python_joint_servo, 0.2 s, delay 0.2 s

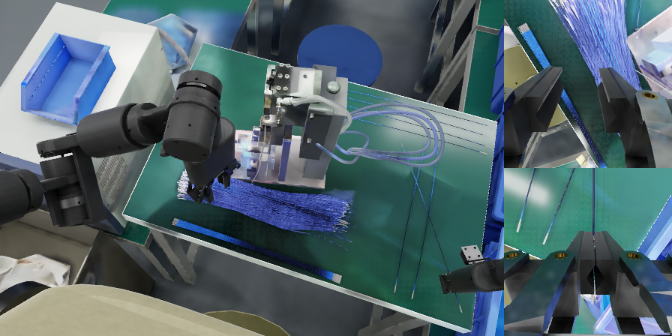R joints -19 44 10 -112 70 88 40, 344 -348 66, 12 1 -99, 43 -90 5, 1. L joints -131 -101 152 -98 -37 123 -144, 368 136 110, 0 1 -100, 90 -43 -1, 32. Camera 69 -40 938, 40 13 -91, 32 -95 0
right.servo_j([-0.336, 0.766, 0.167, -1.959, 1.224, 1.530, 0.694])
right.gripper.move(0.001)
left.servo_j([-2.282, -1.764, 2.656, -1.712, -0.643, 2.144, -2.509])
left.gripper.move(0.032)

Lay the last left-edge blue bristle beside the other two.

right.servo_j([-0.385, 0.801, 0.160, -1.963, 1.114, 1.506, 1.008])
right.gripper.move(0.000)
left.gripper.move(0.034)
